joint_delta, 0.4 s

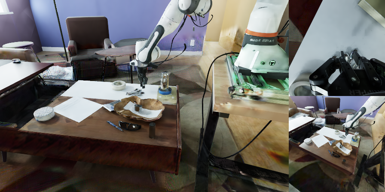R joints -24 89 6 -61 -11 150 -60, 620 -227 47, -2 0 -100, -70 71 1, 31. Camera 198 890 621, 30 -82 -48, -94 -34 0

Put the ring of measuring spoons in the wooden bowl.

R503572511597488490437499
